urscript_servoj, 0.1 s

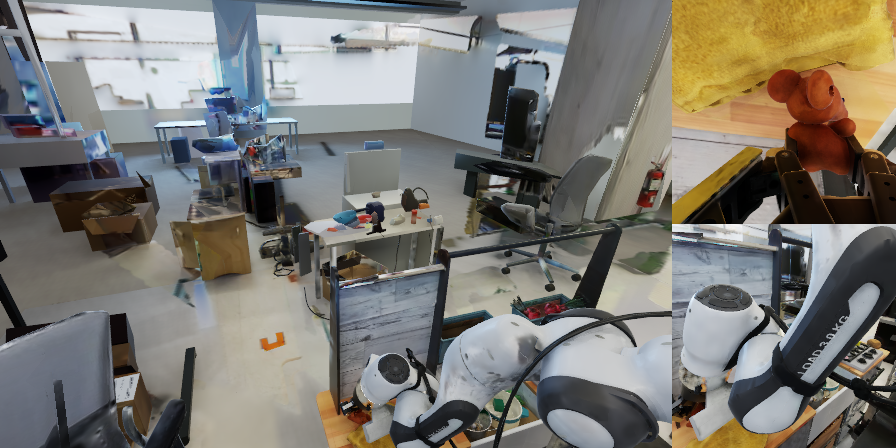R joints 41 70 -9 -82 -21 175 47, 631 439 70, 42 13 -90, -24 97 2, 36. Camera 4 646 972, 89 -21 -41, -23 -97 0
servoj([0.7236, 1.2268, -0.1627, -1.4243, -0.3696, 3.0549, 0.8221])
rq_move(153)

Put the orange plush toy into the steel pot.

servoj([0.6601, 1.0707, -0.1298, -1.6495, -0.3356, 3.0750, 0.8442])
rq_move(255)
